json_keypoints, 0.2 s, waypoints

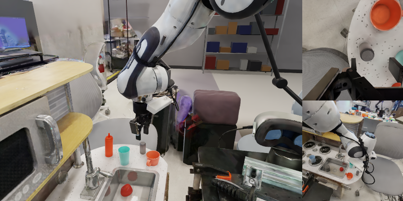R 579 -380 95, -1 1 -100, 35 94 0, 56. Camera 397 326 531, 19 -92 -35, -98 -20 0
{"arm": {"points": [581.1, -380.8, 214.7, 566.3, -415.3, 94.5, 592.7, -344.2, 94.8]}}

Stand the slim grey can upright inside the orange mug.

{"arm": {"points": [580.3, -383.0, 196.5, 566.5, -418.9, 76.7, 592.8, -347.5, 76.4]}}
